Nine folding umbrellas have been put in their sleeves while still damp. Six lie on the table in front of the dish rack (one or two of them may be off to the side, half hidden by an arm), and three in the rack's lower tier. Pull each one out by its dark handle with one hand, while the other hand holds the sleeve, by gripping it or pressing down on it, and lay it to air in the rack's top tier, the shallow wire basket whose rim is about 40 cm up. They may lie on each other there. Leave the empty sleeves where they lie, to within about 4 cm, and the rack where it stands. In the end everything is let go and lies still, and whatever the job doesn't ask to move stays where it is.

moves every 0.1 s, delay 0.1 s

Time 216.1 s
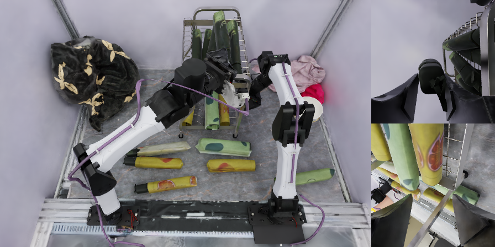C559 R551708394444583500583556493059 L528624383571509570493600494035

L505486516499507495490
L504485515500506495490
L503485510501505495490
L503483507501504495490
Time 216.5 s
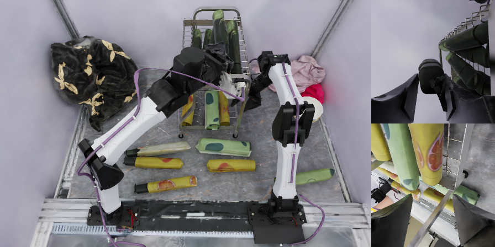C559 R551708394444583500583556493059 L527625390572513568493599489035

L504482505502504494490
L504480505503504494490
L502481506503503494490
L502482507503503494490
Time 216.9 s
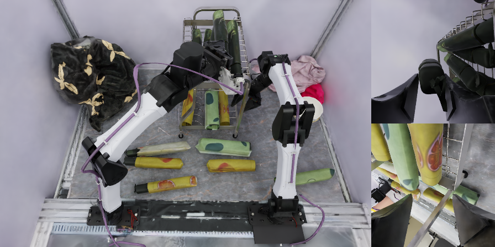C559 R551708394444583500583556493059 L527625393573514567493599487035

L502481507503503494490
L502481504504503494490
L503481501505503495490
L503481498505503495490
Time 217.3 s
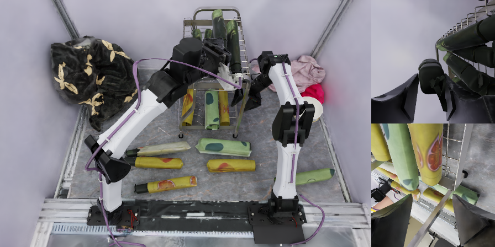C559 R551708394444583500583556493059 L527626396573515567493599485035

L504480497505503494490
L504479498505503494490
L503478498506502494490
L503479498506502494490
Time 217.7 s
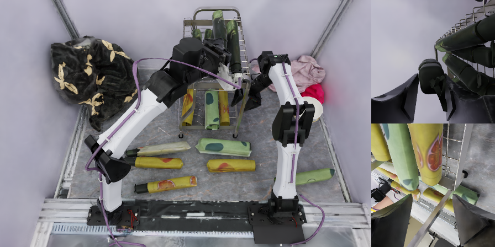C559 R551708394444583500583556493059 L527626395574516566493599485035

L502482499505501495490
L501486499504501496490
L501489500503500497490
L500494500
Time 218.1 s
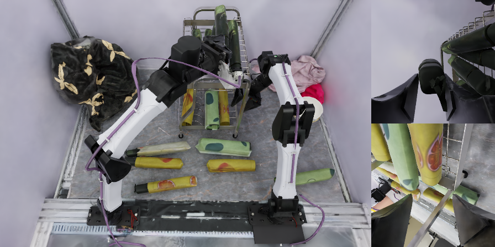C559 R551708394444583500583556493059 L528622395575511565496599488035

L500497500
hold
L500502500
L500503500
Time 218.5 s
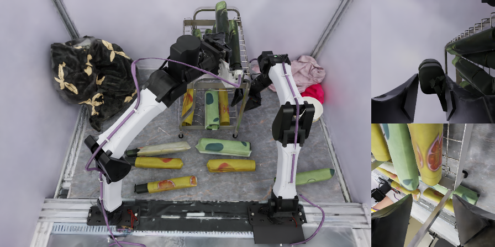C559 R551708394444583500583556493059 L528620395575508565498599489035

L500503500
L500503500
L500503500
L500503500
L500503500
L500503500
L500503500
L501503500
L501503500
L501503500
L500503500
L503504504497500496490
L506505508495500492490
L510507513491500485490
L513507518489499479490
L511504517488497475490
L507500514488496472490
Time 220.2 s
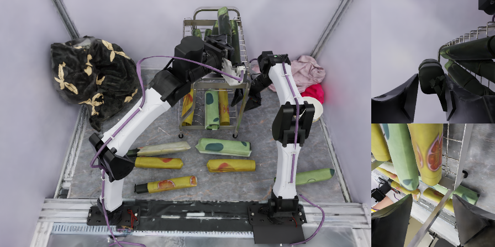C559 R551708394444583500583556493059 L531624398575507565508598481035

L503497509488494471490
L501497505488493470490
L500498502488491470490
L499497501487490470490
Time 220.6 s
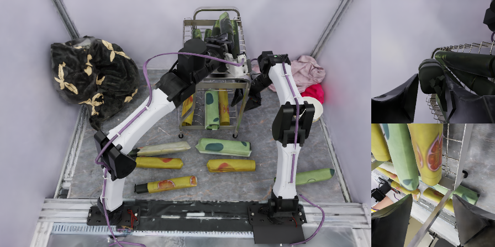C559 R551708394444583500583556493059 L532625402572497570532590471035

L499497498488491470490
L500499497488491470490
L500503498490491470490
L500505498490491470490
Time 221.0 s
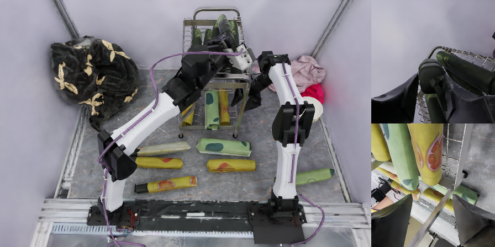C559 R551708394444583500583556493059 L532624402561486578557577470035

L501507498491491470490
L502508499491491470490
L503512500491490471504
L503516501490489472500
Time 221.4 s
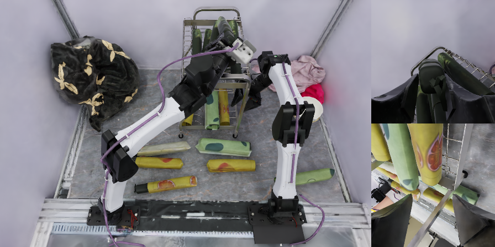C559 R551708394444583500583556493059 L531622401547476585578557473035

L503522499488487474500
L502528496485486477500
L503528498486490484500
L503533498484491490506
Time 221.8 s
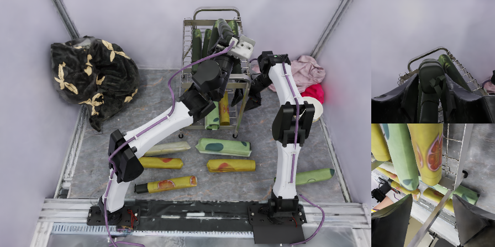C559 R551708394444583500583556493059 L531622400528469591593533482035

L504538501483492494500
L505542502482493497500
L506545502481493499500
L507547502481494501500
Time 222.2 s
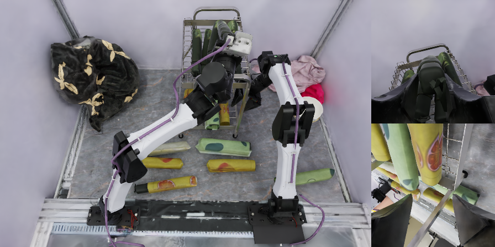C559 R551708394444583500583556493059 L530621398517472595598517487035

L508548502481495503500
L508551501480495505500
L509549502483497507500
L509547503485498508500
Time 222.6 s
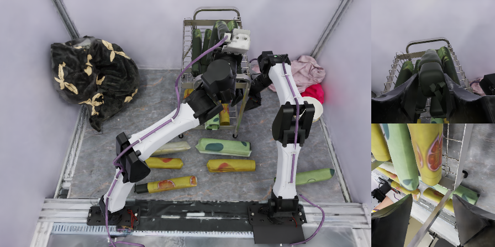C559 R551708394444583500583556493059 L529623397511479597599508491035

L510545504488500510500
L510543504489500510500
L510542505490500511500
L510541505490501511500
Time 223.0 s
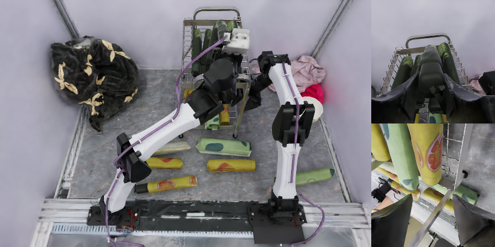C559 R551708394444583500583556493059 L529624397509482598599506492035

L510540505490501511500
L509537504491501511500
L508528502494501509500
L505517500496502506500
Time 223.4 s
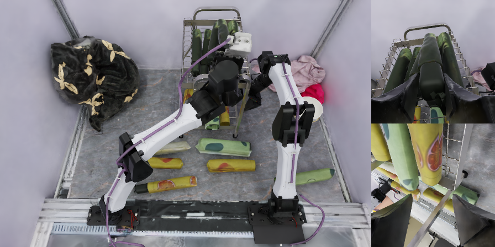C559 R551708394444583500583556493059 L530631398509489599599511493035

L503507500498502503500
L503501499
L503498499
L503497499501503499500
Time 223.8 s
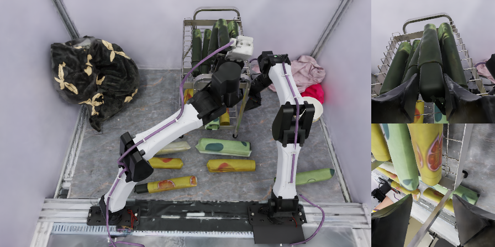C559 R551708394444583500583556493059 L531635398508493599599515493035

L503496499501503499500
L503496499
L503495499501503499500
L503495499501502499500
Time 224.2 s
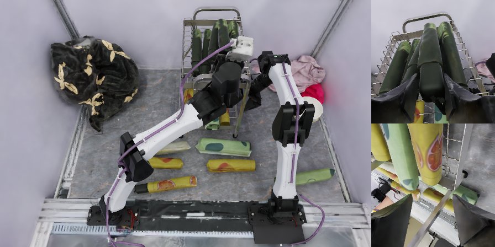C559 R551708394444583500583556493059 L531636398508493599598516493035

L502495499
L502495499
L502495499
L502495499
L502495499
L502495499
L502495499
L502495499501502499517
L501495499501502499517
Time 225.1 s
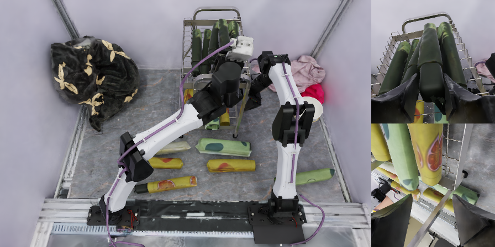C559 R551708394444583500583556493059 L531636398510493599598516491037

L497496499501499499513
L488498500500493500500
L484498501500491500500
L484499502500491500500
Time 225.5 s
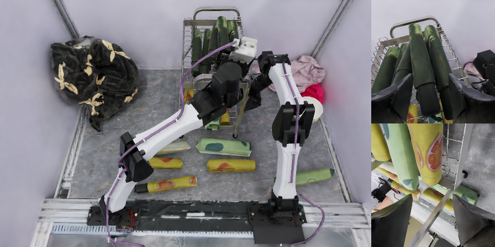C559 R551708394444583500583556493059 L536635398519492598597515483051

L484499502500491500500
R512501501504498501506 L485488496502492498500
R525502501508496502506 L486479491504494497500
R538503498514493504500 L488472479506496497500
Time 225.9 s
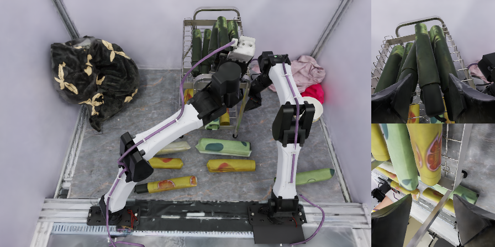C559 R552709393444583499583556494063 L533634398513491599598514488051

R544497497521491506500 L489467468506498496500
R533487498523491506500 L489469469506499497500
R522481493528489507500 L488471465505498497500
R515482486531486508500 L488478463504498498500
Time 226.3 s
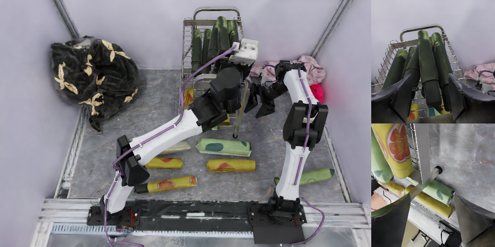C559 R567714390442581504581558500065 L533627389514485598599511488051

R505487474530485509500 L484494461500495498500
R500488474531486508500 L479503460496493497500
R498488481529488507500 L477506464495493496500
R492488480529488507500 L470511469492491493500
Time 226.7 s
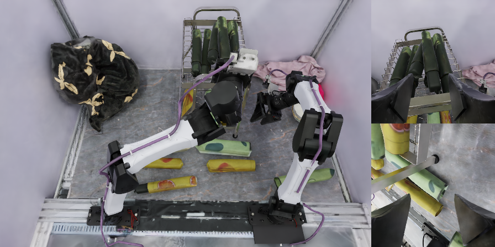C559 R570714378436575512576562520065 L531624376511484598599508490051

R488489478529488507500 L465518473489489490500
R487491477525489507500 L466521479488489490500
R485490476526489506500 L466528483487488490500
R482489477527488506500 L467535486486488491500
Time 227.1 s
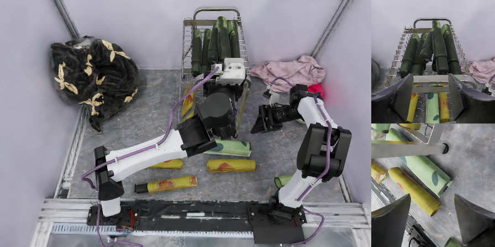C559 R568714367431569520570560538065 L522624367503490599600496497051

R481492475524489506500 L470540488486489493500
R477491474524488506500 L470544489486489494500
R474491476524488506500 L469546490485489495500
R472493476523488506500 L468543491486489495500
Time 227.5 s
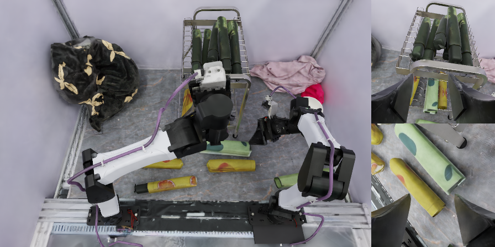C559 R564715357427563525565554554065 L514631364494502600599484507051

R466493478522487506500 L465538492487489494500
R460492482521486505500 L465544494487488496500
R456493483520486505500 L467552496486488499500
R453493488518486504500 L467555499485488500500
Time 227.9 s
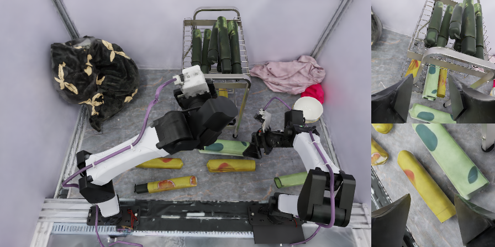C559 R555716347422557526556544570065 L506637360488514598595472515051

R452493493516488504500 L467552499485489499500
R451494497514489504500 L466547498485489497500
R465495502510494503500 L473536498489492499500
R466496506509496501500 L472536497488492499500
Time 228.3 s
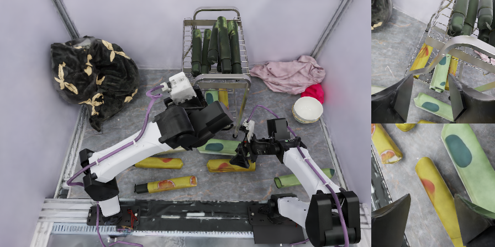C559 R541716340417552520542534584065 L499648360482527594591468527051

R464495508510496501500 L470536496488491499500
R456497506511494500500 L464534496487490496500
R464497505509496500500 L468526496490491498500
R465498509508497500500 L468526495489491497500
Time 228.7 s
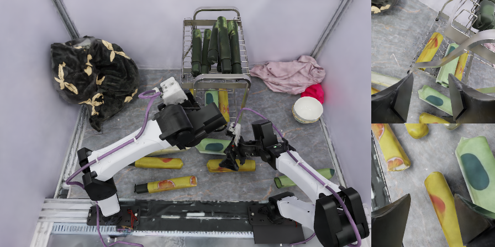C559 R530717338416552515533527590065 L493657360477539589586466537051

R462499510509497500500 L469526494489491497500
R454500509510494500500 L465533494487490497500
R461496508509496501500 L470527495489492499500
R461491513511497502500 L470526494489492499500
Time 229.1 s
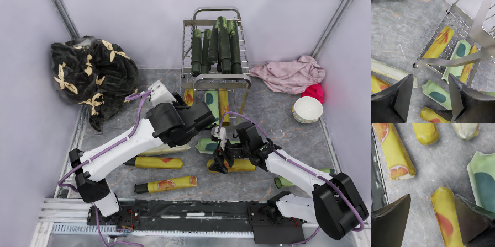C559 R520721336417555510526523594065 L487663359474549584580463546051

R456486518512497503500 L471527492488491498500
R447485517513494503500 L467532492487490497500
R454484515512495504500 L472526493489491499500
R454484517512495505500 L473526492489491498500
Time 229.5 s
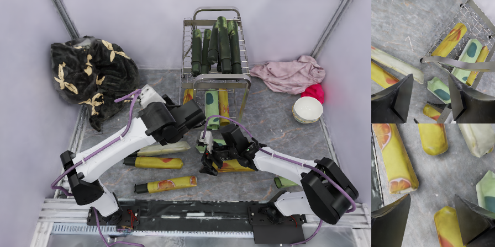C559 R510724336418557506519518596065 L480670358472558577574462556051

R453485517513495505500 L474526492489491497500
R443487516513492504500 L469532491486490497500
R452486513512493505500 L473525492489492498500
R455486514512494505500 L472528491488490496500
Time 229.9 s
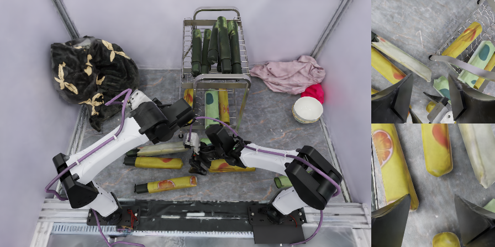C559 R499726336419559502512513598065 L474676357470567568567464565051

R456487515512494505500 L470533489486489494500
R459486514512495505500 L472532490487489496500
R467485512510496506500 L470534488486488495500
R480483511508498506500 L472535487485488493500
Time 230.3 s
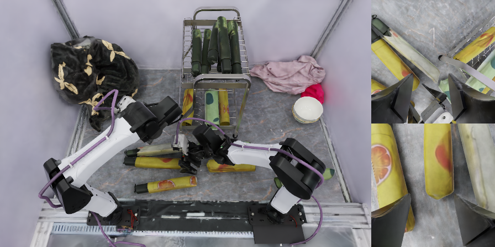C559 R490728337420560500506509599065 L466682355470575558557465574051

R484481512507500507500 L474533487486489495500
R484481512507500507500 L472535486485488494500
R484481512507500507500 L474537484485488493500
R484481511507500506500 L476536485486490494500
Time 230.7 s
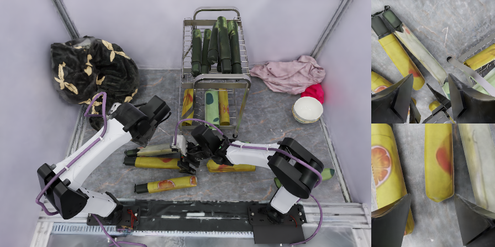C559 R489728337419559500505507600065 L459690353471584547546469583051

R486483510506500506500 L475537483485489494500
R489488506504500504500 L477538483485489492500
R495496502 L478536483485490494500
L476538481484490493500
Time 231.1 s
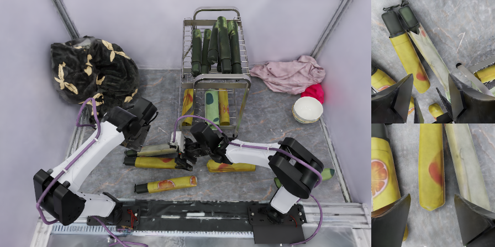C559 R486723340416555504506502600065 L452700351474591534531475592051

R500502499 L478539480484491493500
R501502499 L479536480484492494500
L480534480484493494500
L484531481486494494500
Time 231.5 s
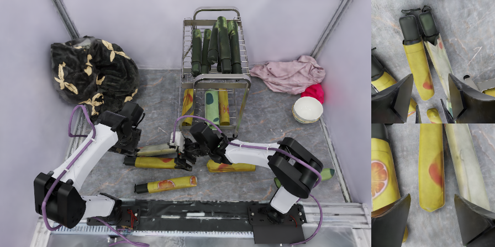C559 R486723340416555504505502600065 L446709348479596521518483597051

L484531480486495494500
L486529480486496495500
L490521483489498497500
L492519483489498498500
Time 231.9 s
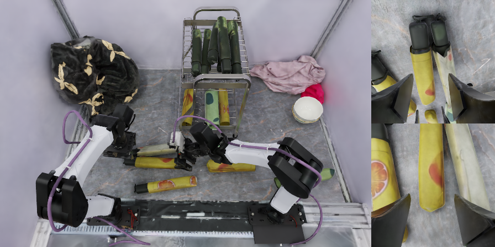C559 R486723340416555504505502600065 L441716346485598513509489599051

L492519482489499498500
L491519482488498499500
L490519481488498499500
L491519481488498499500
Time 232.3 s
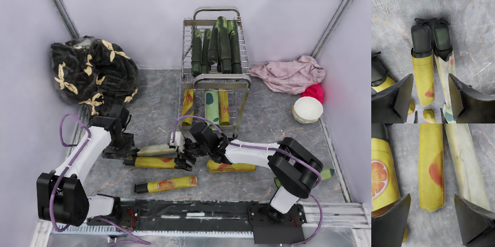C559 R486723340416555504505502600065 L440718346488599511506490599051

L491520480488498499500
L492520480488499500500
L494517481488500500500
L496514482489500501500
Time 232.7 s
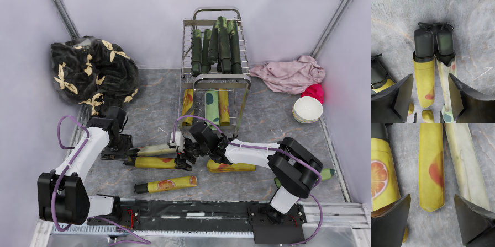C559 R486723340416555504505502600065 L439720345490599509504492600051

L496513483490500501500
L496512483490500501500
L496512482490500501500
L496510484491500501500
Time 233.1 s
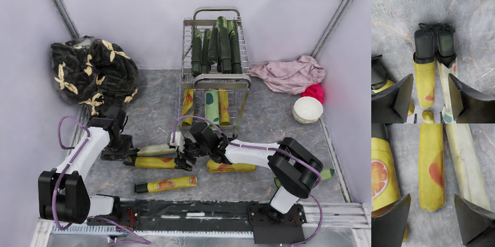C559 R486723340416555503505502600065 L439721345490599507504493600051

L497506487493500501500
L498502491495500501500
L499501494
L499500496
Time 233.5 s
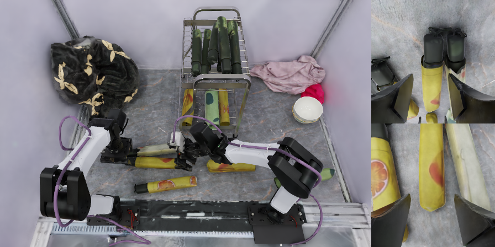C559 R486723340417555503505502600065 L438723342489599501504499600051

hold
hold
hold
L500499502
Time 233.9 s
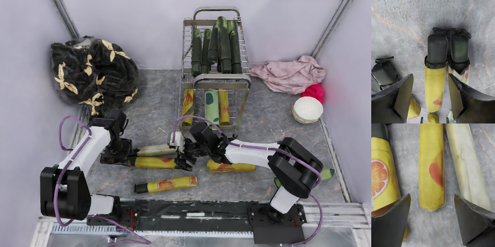C559 R486723340417555503505502600065 L438724341489599499504501600051

L500499502
L500499502
L500499502
L500499502
L500499502
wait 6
R497507500
R494515499
R491523499500501500500 L499507503501501500500
R490528500 L498515503
R491529502 L498523504501502500500
R493529503501503501500 L497530501
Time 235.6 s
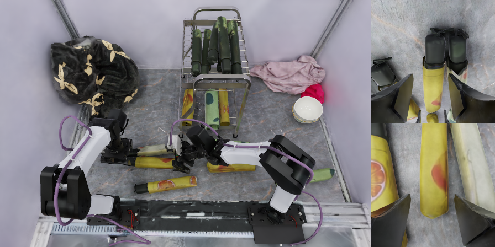C559 R483729339417556502504502600065 L438725342489599500504500600051

R496527503500503501500 L497532500
R498525501500503501500 L498531501
R499519500500503501500 L498527502
R500514500500503501500 L498524502
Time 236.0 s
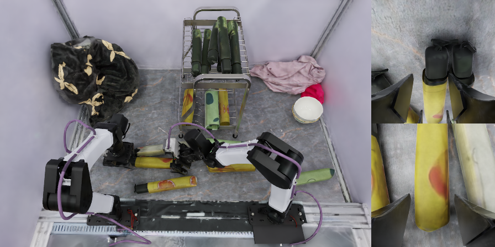C559 R481735340417555503504501600065 L437733341489599499505502600051

R504516498498503499500 L498517502
R508519497497503497500 L498512501
R511522495496503495500 L498509501
R513523494496503495500 L498508500
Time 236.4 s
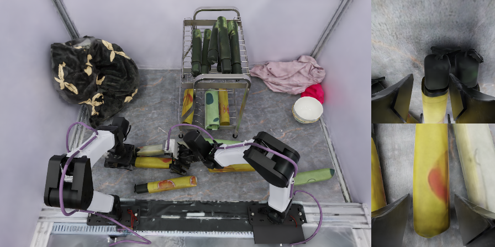C559 R480737340416555503504501600065 L437737341489599499505502600051

R513522494496503495500 L498508500
R513521494496503495500 L498507499
R512521494496503495460 L498510497
R512521494495503495460 L497512496499500500500
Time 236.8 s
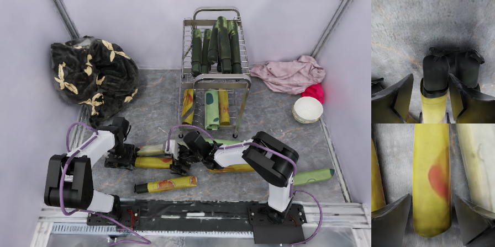C559 R480738340417555503505501600059 L437737342489599499506501600051

R513521493495503495460 L497513495
R513521493495503495460 L497510496
R513521493495503495460 L498508496
R513521493495503495460 L498506497
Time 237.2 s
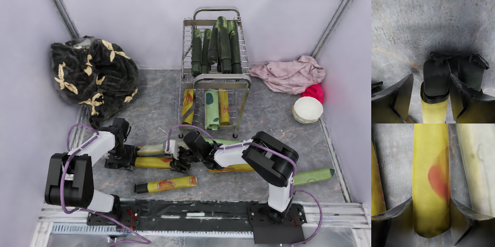C559 R480738340417555504505501600042 L437739342489599499505502600051

R513520493495502494490 L498506497
R512520493495502494490 L498506497
R513520493495501493490 L499505497
R513520493495501493490 L499503498
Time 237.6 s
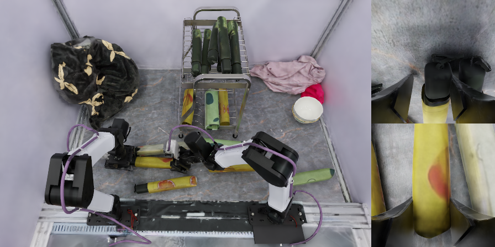C559 R480738340416554505506501600041 L437740342489599500505501600051

R512520493495501493490 L500502498
R512520493495501493490 L500501498
R512520493495501493490
R512520493495501493490
R513520493495501493490 L500501498
R512520493495501493490
R512520493495501493490
R512520493495501493490
R512520493495501493490
R512520493495501493490
R513520493495501493490 L500500498499500500460
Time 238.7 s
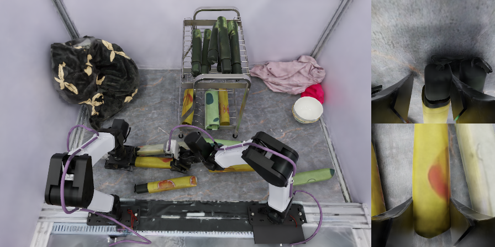C559 R480738340416554505506501600041 L437740341489599500506501600051

R512520493495501493490 L500500498499500500460
R513520494495502493490 L500500496498500501460
R513520495496502493490 L500500495498500501467
R513520495495502492490 L500500495498500501467
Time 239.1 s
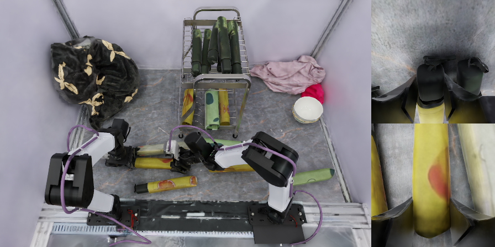C559 R480738340415553503505501600041 L437740342489599501506499600034

R513520495495502492490 L500500495498500501467
R508511498497502496490 L495497498
R502501501499501500490 L490495502499500500490
R503500501499501501490 L478491503499500502490
R503499501499501502490 L468487505499501504490
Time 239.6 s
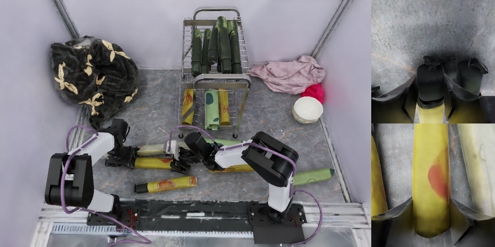C559 R480738340415553503505501600041 L436740342490599501505500600034

R503499502 L458486506500501511490
R503499502 L452485508501502518490
R502499502 L459486509502503519490
R502499502 L453485510503503523490
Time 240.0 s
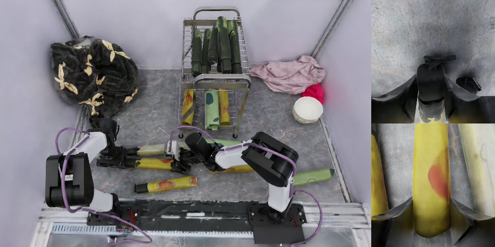C559 R480738339415552503504501600041 L427740342487599499504502600034

R502500502 L444485511503503528490
R502499501 L446485511503503528490
L439483511504503532490
L435482512504503534490
